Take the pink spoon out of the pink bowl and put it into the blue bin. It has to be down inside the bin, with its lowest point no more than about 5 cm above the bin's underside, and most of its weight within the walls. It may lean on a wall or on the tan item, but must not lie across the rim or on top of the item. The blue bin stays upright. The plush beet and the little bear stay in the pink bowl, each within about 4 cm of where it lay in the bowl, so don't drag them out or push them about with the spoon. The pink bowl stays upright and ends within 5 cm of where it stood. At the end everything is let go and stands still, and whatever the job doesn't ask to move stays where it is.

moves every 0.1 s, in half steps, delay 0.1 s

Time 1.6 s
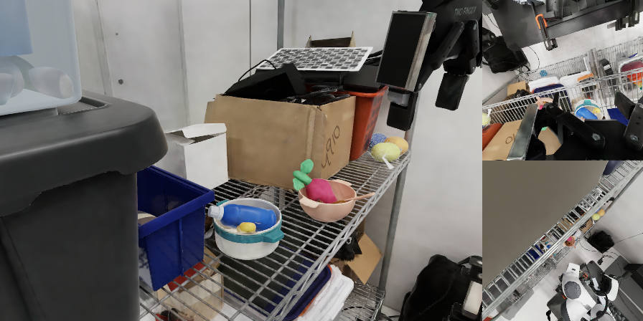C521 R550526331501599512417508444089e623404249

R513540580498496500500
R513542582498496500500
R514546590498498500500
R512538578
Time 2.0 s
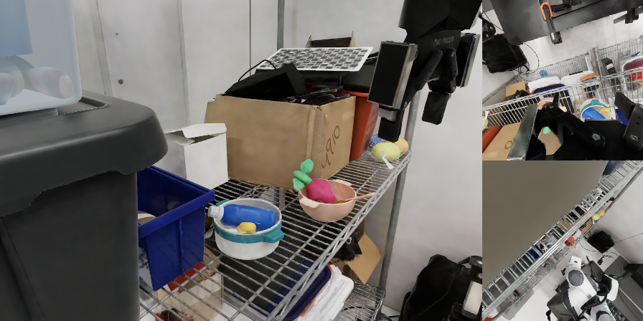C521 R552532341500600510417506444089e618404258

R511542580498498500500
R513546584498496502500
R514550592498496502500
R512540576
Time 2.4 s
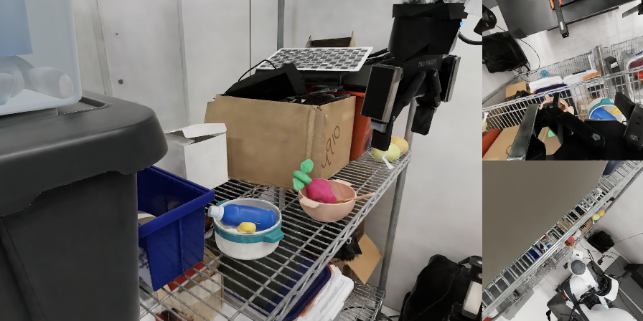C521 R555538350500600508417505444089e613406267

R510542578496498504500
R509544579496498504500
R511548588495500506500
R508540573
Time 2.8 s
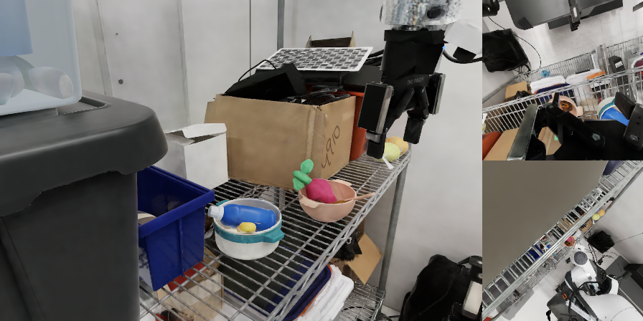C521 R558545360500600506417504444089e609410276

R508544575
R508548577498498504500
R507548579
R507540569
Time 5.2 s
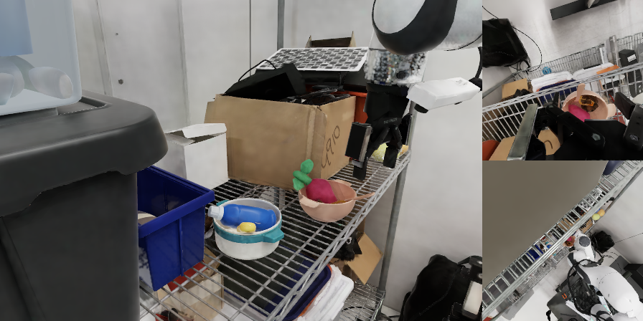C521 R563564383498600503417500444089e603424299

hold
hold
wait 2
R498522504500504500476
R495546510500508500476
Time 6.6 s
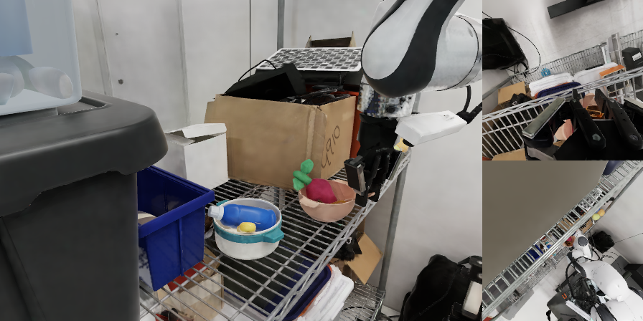C521 R562578385498600502416499446032e599432307

R496498500500506498470
R498498500500506498480
R498498500500506498486
R498500498500504498486
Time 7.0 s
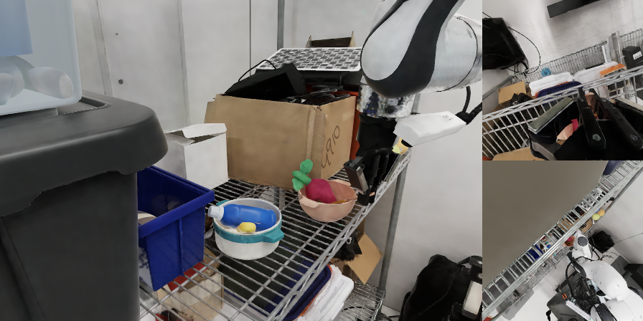C521 R562578385497600503415499447015e599432307

R500500498500502498486
hold
hold
hold
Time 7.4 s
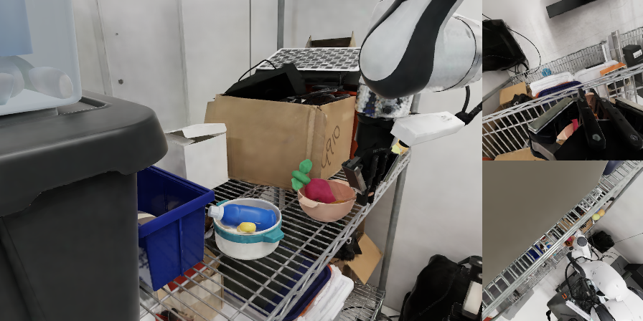C521 R561578385498600503414500448015e599432306

hold
R502490500490500495490
R502482500483500488490
R502472498474500483490
R502468500468500480490
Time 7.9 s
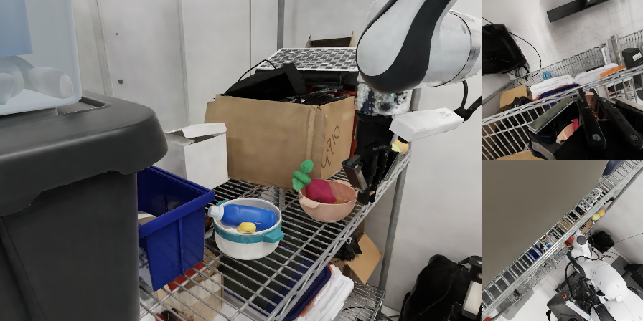C521 R562576384501600498414500448015e598432307

R502466498466498480490
R504466498466498478490
R507466495470498481490
R507464493476500483490
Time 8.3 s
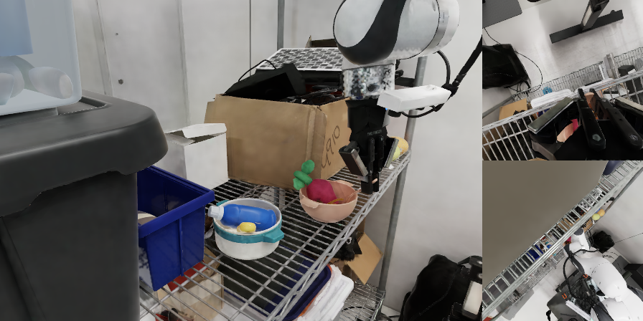C521 R563570383511598482414500448015e597434308

R507448489481500488490
R508434485487500493490
R492402483487512495490
R478372479489524495490
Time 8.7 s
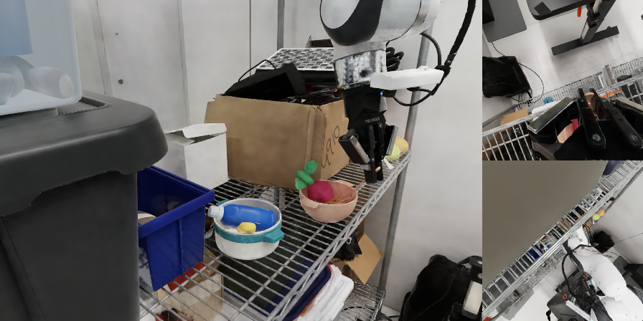C521 R564564382516595474414501449015e597435308

R450354474486536496490
R425352470484546500490
R409382464484546502490
R403414465483544504490
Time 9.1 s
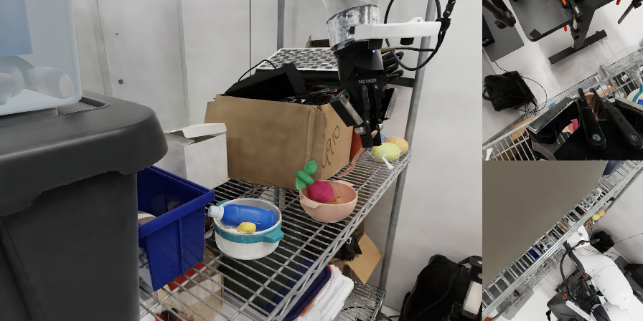C521 R558545381515593467406502465015e597432305

R409442466483538504490
R407462468483536504490
R401472469483536506490
R399478471483536506490
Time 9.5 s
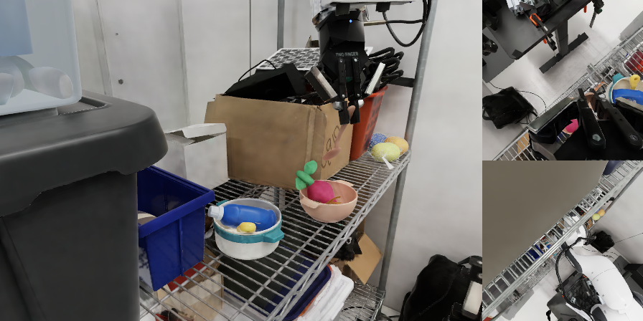C521 R546535377508592461401502485015e595432304

R394478472483536506490
R392476472483536506490
R394474472483534506490
R392472472483534508490
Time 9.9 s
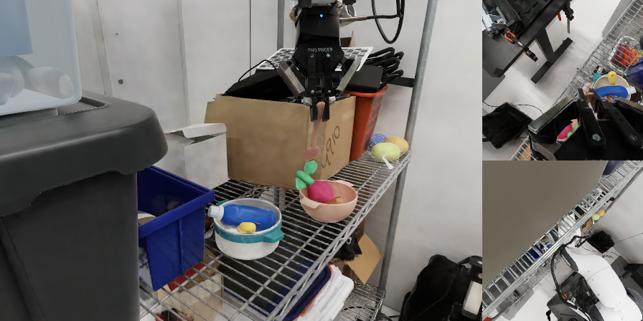C521 R532533374500590457400501504015e592435306

R392472472483536508490
R394472474483536508490
R394474472483536508490
R392474472483534508490
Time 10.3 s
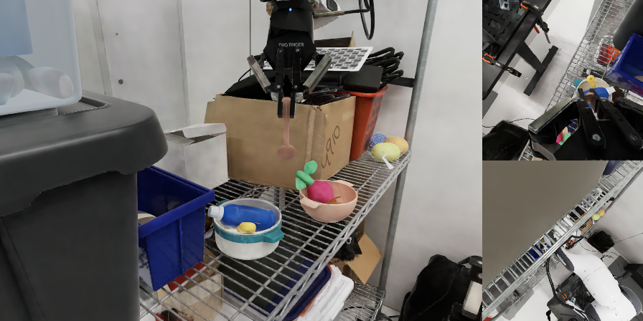C521 R518531371491588454402501522015e589438306

R390476472483534510490
R418480481487524509490
R415484485489526511490
R407484486489530511490
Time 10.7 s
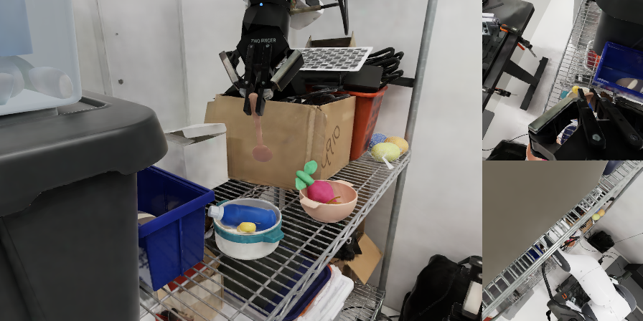C521 R506529367483586451407502536015e586441306

R393484482489534513490
R413486486491526511490
R409488484491526511490
R403488483491528513490
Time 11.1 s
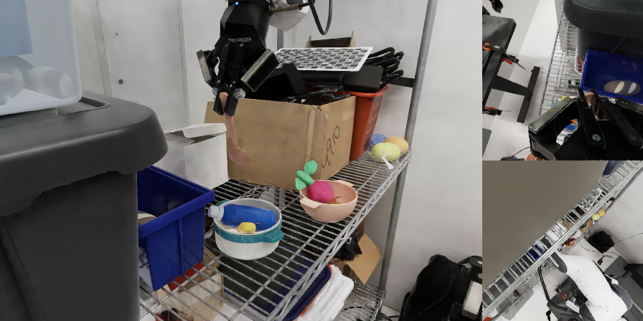C521 R494528365475584452413502549015e584442306

R399488483489530513490
R411488486491526513490
R421488487491524511490
R430486492491520511490
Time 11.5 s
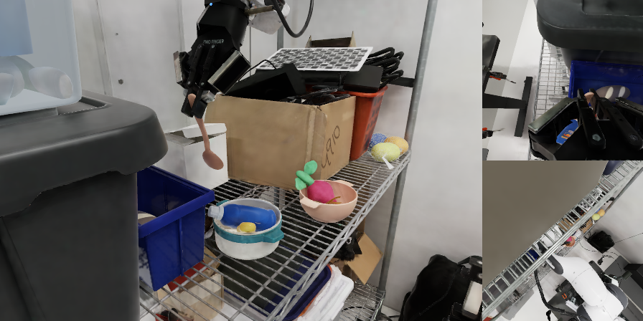C521 R483528362467582453420502559015e581444305

R438486493493518511490
R444486496493516511490
R452486495493514511490
R458486495493512511490
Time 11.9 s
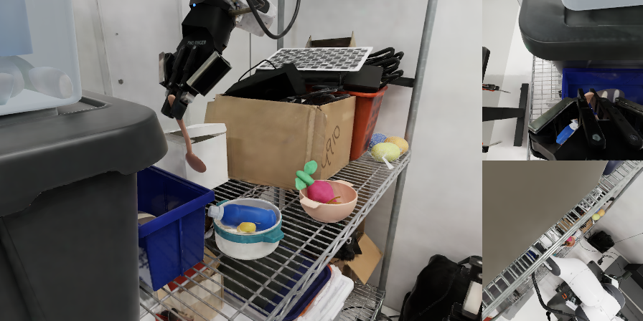C521 R476528361463581455424502566015e579445304

R462486498495508511490
R464486498495508510490
R462486496495508510490
R460486496495508510490
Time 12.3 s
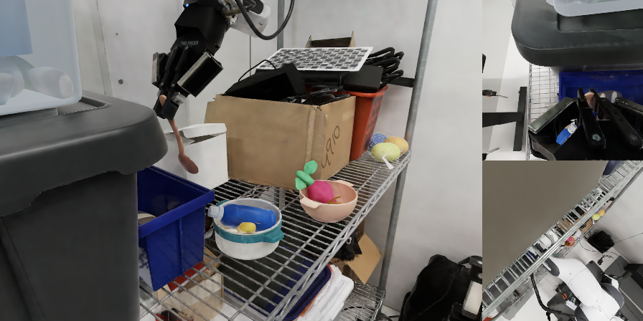C521 R473528360461581455427502568015e579445304

R466486496495506510490
R472488497495504510490
R476488499495504510490
R480488502495504510490
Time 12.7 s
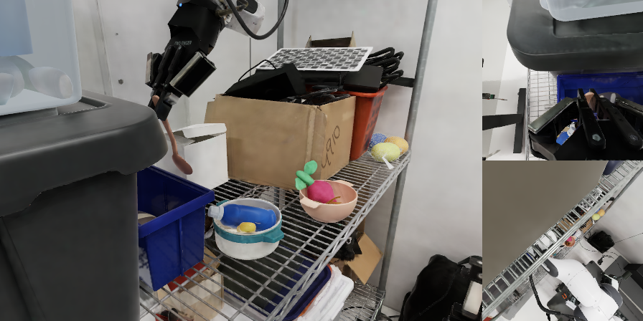C521 R471528360461581456427502569015e578446304

R480486502495504510490
R480486500495504510490
R484488500495502510490
R490492501497500506490
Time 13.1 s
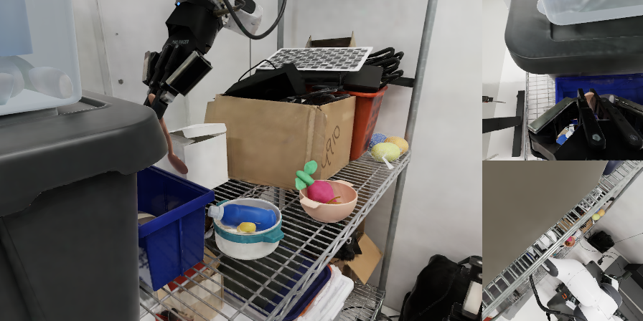C521 R469527359458579456428501570015e578446304

R498496502
hold
hold
hold
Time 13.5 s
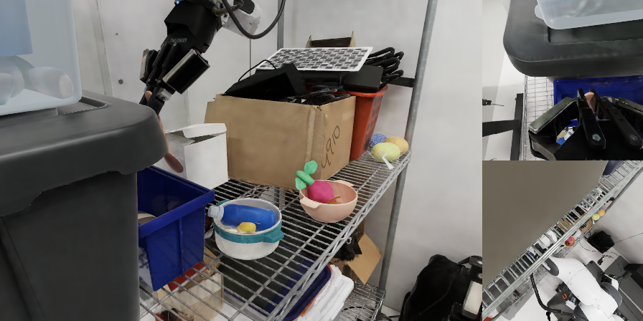C521 R468526360457578455429501570015e578447305

hold
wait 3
R494530495500496500490
R487558491500492500490
R487560491500492500490
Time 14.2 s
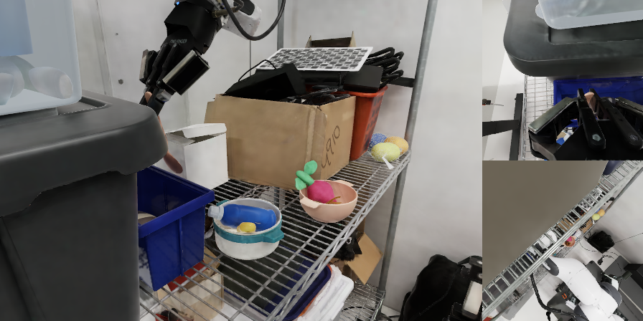C521 R468527359457578454428501569015e578448305

R485576492502494498490
R484584496506496497490
R486584498509498495490
R488590497509498493490
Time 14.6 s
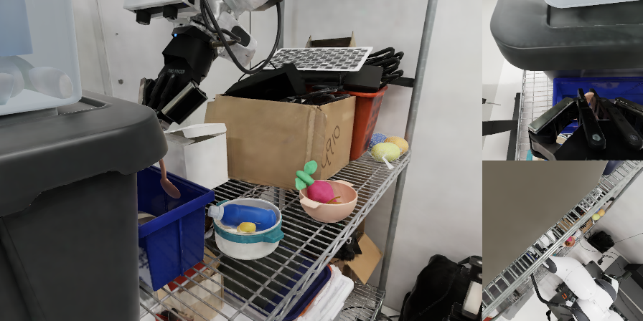C521 R467538357458577452426501567015e576453306

R490594497511498491490
R494576501511498491490
R496578504513498491490
R498582504515498490490
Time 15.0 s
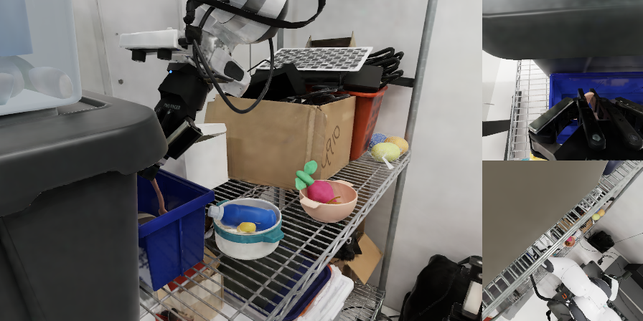C521 R465551356459579454426501567015e573458307

R498574504513498489490
R500564504511498491490
R501546506511498493490
R503532510509498493490
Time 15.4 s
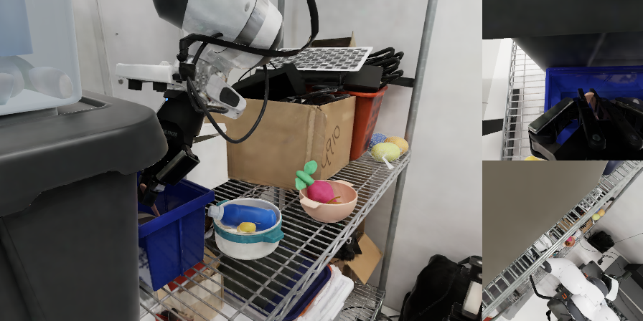C521 R464561354461580456426501568015e571462307

R505518513509498495515
R505510513509496495515
R507508511509496495515
R507508511509496493507
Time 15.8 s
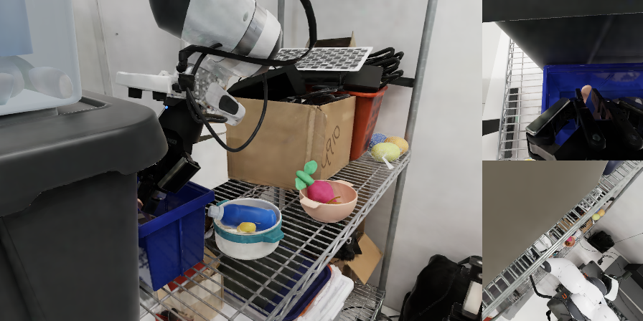C521 R463563355460581456426501568026e570464307

R507508509507498493500
R509508507507498493500
R506508505507498495500
R504506502505500494500
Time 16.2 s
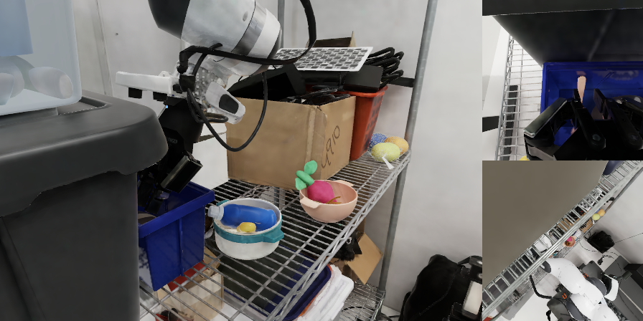C521 R464563356462582457426500567030e570464307

hold
hold
hold
R512470515
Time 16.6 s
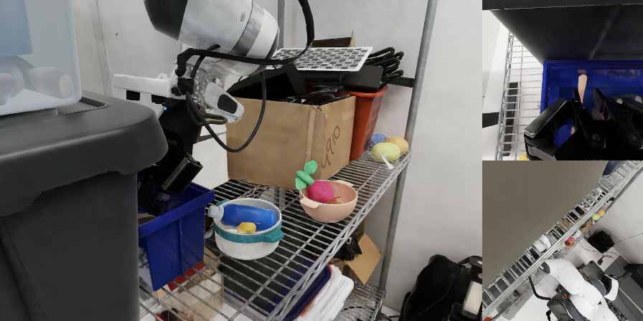C521 R464564356464583459425500566030e569464306

R525440527
R540404541
R554374544
R566356543494498499540
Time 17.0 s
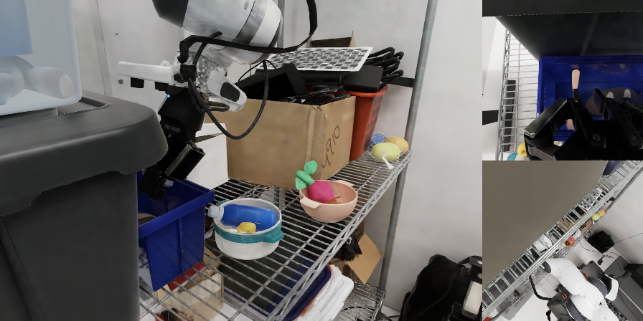C521 R466558361463584461426498568030e571462307

R570352542492498499540
R554394522492496499540
R536438502492496497540
R520478486492496497537
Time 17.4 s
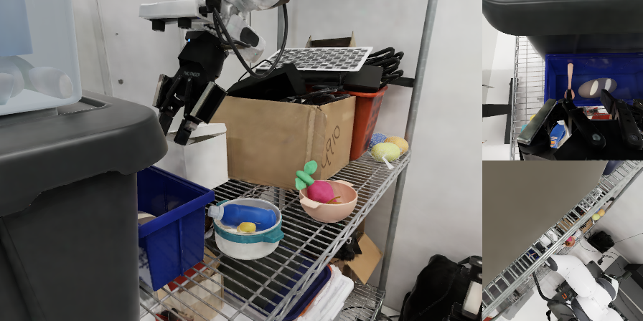C521 R473539370462584461427498568056e576455308

R510496479494496497528
R510500479494496497518
R510498481494498497509
R510498485
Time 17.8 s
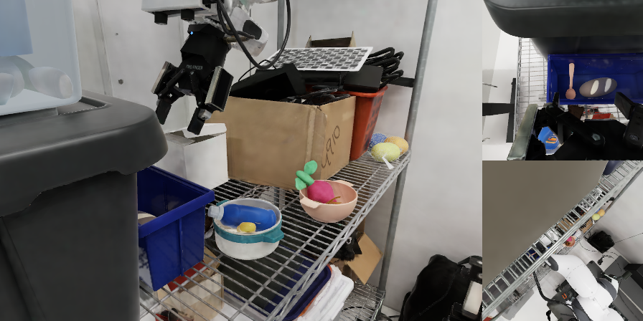C521 R474538370463584460426499567089e577454308

R507498489
R507496493
R505494494
R504494496
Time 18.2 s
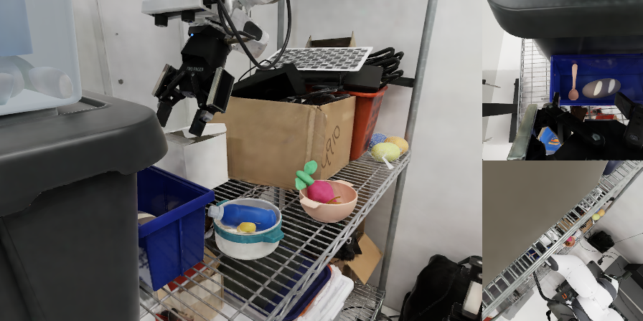C521 R475538368464584459426501567089e577454308

R502492496
R502492496
R502494498
R502496498
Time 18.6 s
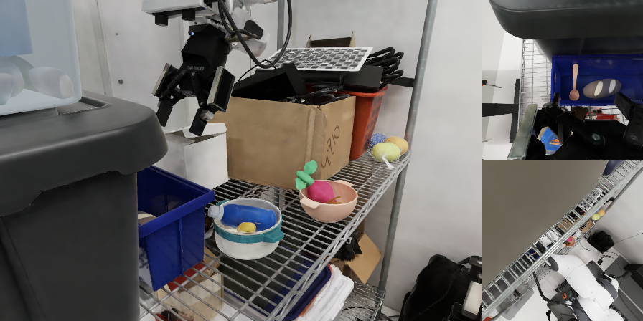C521 R475538368464584459426501567089e577454308

hold
hold
hold
R496502502
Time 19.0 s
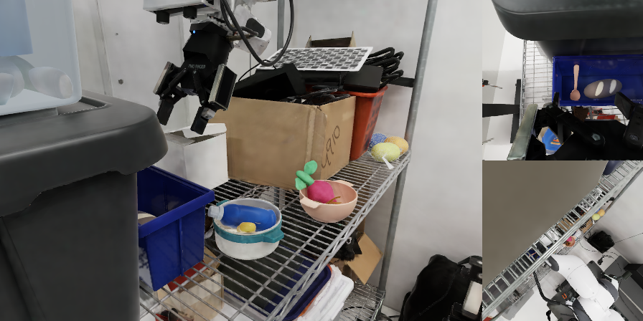C521 R475537368464583458426501567089e577453308

R496502504
R496502504
R498502504
R498502504
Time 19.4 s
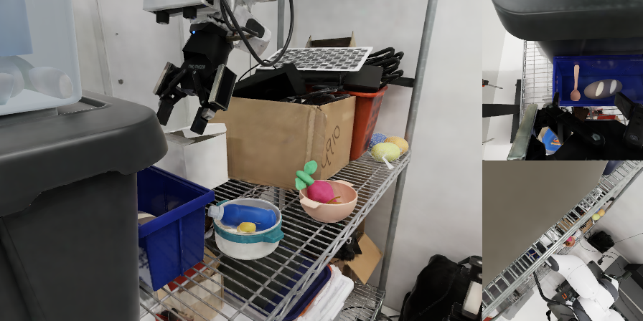C521 R475537367464583458426501567089e577453308

R498502504
R498502504
R498502504
R498502504
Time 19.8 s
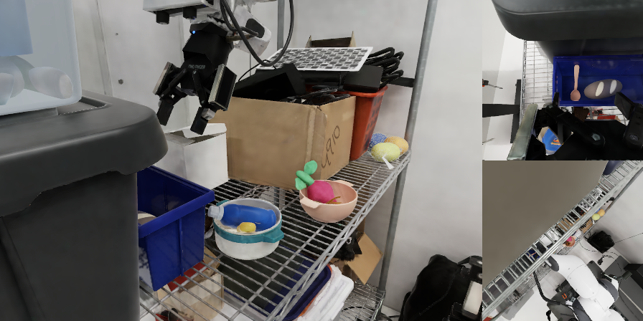C521 R475537367464583458426501567089e577453308

R498502504
R498502504
R498502504
R498502504
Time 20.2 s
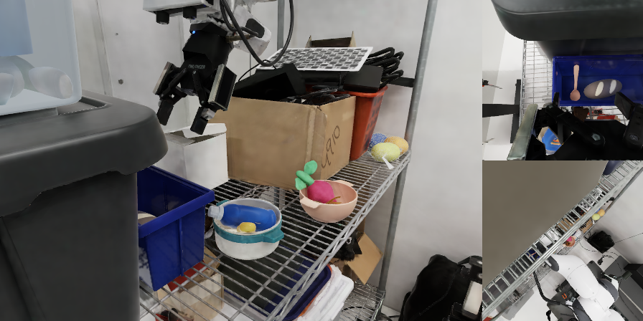C521 R475537368464583458426501567089e577453308

done
